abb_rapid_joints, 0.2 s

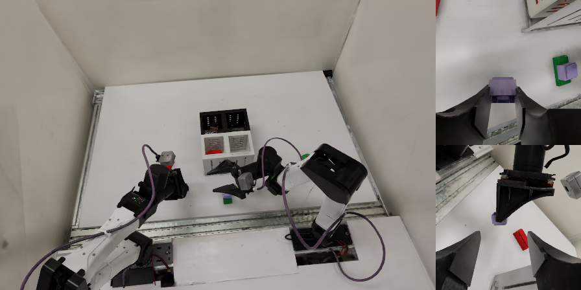R joints 40 100 29 71 -66 -44, 185 44 142, -28 96 0, 69 20 70, 59. L joints -32 48 24 -19 -1 -28, 205 159 84, 63 -38 -67, -19 -92 34, 31. Camera -184 49 966, 53 -3 -85, -10 -100 -2
T_ROB_R: MoveAbsJ [40.3,100.2,28.6,71.1,-65.6,-44.3], vmax, fine, tool0;
T_ROB_R: g_MoveTo 59.3;
T_ROB_L: MoveAbsJ [-32.1,47.7,23.8,-18.6,-0.6,-28.4], vmax, fine, tool0;
T_ROB_L: g_MoveTo 30.9;

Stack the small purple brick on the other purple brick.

T_ROB_R: g_MoveTo 60.1;
T_ROB_L: MoveAbsJ [-24.9,46.4,21.4,-10.7,21.7,-21.5], vmax, fine, tool0;
T_ROB_L: g_MoveTo 19.9;
